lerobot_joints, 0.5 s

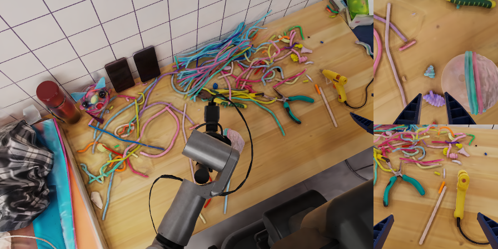R joints 50 -27 -12 -131 105 -29 42, 240 -317 144, 79 21 -57, 23 -97 -3, 102. L joints -23 55 -31 -122 -133 -77 -115, 357 182 125, 30 -21 -93, -44 -90 6, 27. Camera 161 357 1073, 28 -13 -95, -43 -90 0
{"right_j1.pos": 50.1, "right_j2.pos": -26.8, "right_j3.pos": -12.4, "right_j4.pos": -130.5, "right_j5.pos": 104.9, "right_j6.pos": -29.2, "right_j7.pos": 41.7, "right_grip.pos": 100, "left_j1.pos": -23.0, "left_j2.pos": 54.9, "left_j3.pos": -31.2, "left_j4.pos": -121.5, "left_j5.pos": -132.9, "left_j6.pos": -76.9, "left_j7.pos": -114.5, "left_grip.pos": 26}

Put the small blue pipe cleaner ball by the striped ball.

{"right_j1.pos": 50.1, "right_j2.pos": -26.8, "right_j3.pos": -12.4, "right_j4.pos": -130.5, "right_j5.pos": 104.9, "right_j6.pos": -29.2, "right_j7.pos": 41.7, "right_grip.pos": 100, "left_j1.pos": -39.3, "left_j2.pos": 35.0, "left_j3.pos": -40.2, "left_j4.pos": -95.1, "left_j5.pos": -147.8, "left_j6.pos": -70.3, "left_j7.pos": -117.9, "left_grip.pos": 27}
